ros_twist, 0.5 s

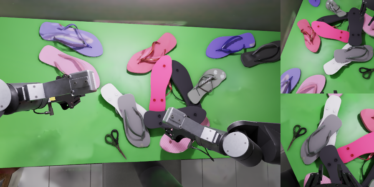R 248 7 177, 16 41 -90, 87 -49 -6, 31. L 350 286 242, 14 -48 -86, -98 -21 -4, 21. Camera 302 203 848, 7 -15 -99, -1 -99 15

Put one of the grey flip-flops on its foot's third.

right_twist: {linear: {x: -0.029, y: 0.053, z: -0.029}, angular: {x: -0.06, y: 0.04, z: -0.15}}
right_gripper: {position: 0.032}
left_twist: {linear: {x: -0.029, y: -0.004, z: 0.012}, angular: {x: -0.10, y: 0.05, z: 0.13}}
left_gripper: {position: 0.022}
